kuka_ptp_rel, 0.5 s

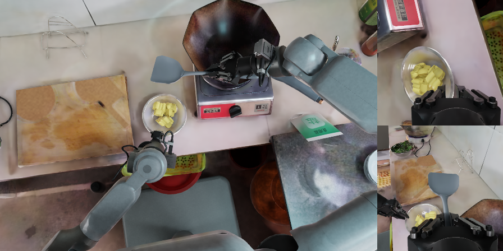R joints 64 24 -113 97 72 -9 -41, 520 -178 281, 27 69 -67, 94 -34 3, 14. L joints 47 -72 20 -108 81 32 76, 416 -2 43, 49 -15 -86, -81 29 -51, 22. Camera 144 -54 1194, 24 -5 -97, -19 -98 0

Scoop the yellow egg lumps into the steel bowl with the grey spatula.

R: PTP_REL {A1 -15.84, A2 12.18, A3 6.66, A4 6.09, A5 5.99, A6 6.72, A7 23.42}
R: GRIP(0.0)
L: PTP_REL {A1 10.11, A2 8.52, A3 -20.77, A4 -14.60, A5 -8.33, A6 -2.20, A7 1.26}
L: GRIP(22.7)
